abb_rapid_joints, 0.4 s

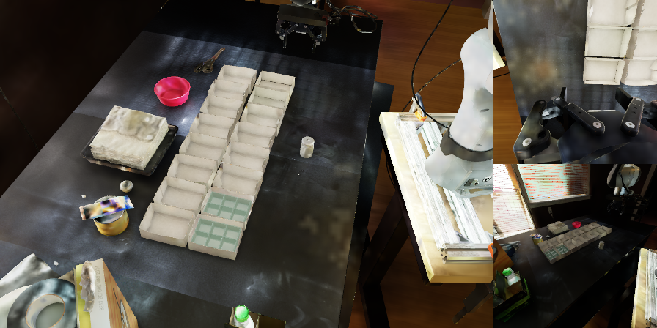R joints 14 21 -59 -125 24 134 47, 401 -386 185, 1 0 -100, 96 -28 1, 88. Camera 580 717 916, -1 -65 -76, -100 1 0
MoveAbsJ [14.0,20.8,-59.3,-124.6,23.8,133.8,46.8], vmax, fine, tool0;
g_MoveTo 88.0;

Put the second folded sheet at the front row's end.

MoveAbsJ [14.1,20.8,-59.5,-123.9,22.6,132.8,48.2], vmax, fine, tool0;
g_MoveTo 87.6;
